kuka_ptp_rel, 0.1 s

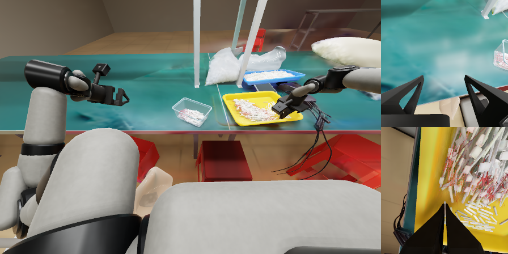R joints -66 62 -67 -72 -11 -24 -68, 505 -391 14, 2 -1 -100, 91 42 1, 2. L joints -3 49 38 -132 36 87 -33, 520 381 133, 69 -15 -70, -21 -98 0, 89. Torso joints 438. Base. Camera 63 63 424, 69 0 -72, -1 -100 -2

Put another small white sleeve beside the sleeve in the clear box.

R: PTP_REL {A1 -0.83, A2 0.36, A3 -0.02, A4 -0.49, A5 0.45, A6 0.00, A7 -1.03}
R: GRIP(0.0)
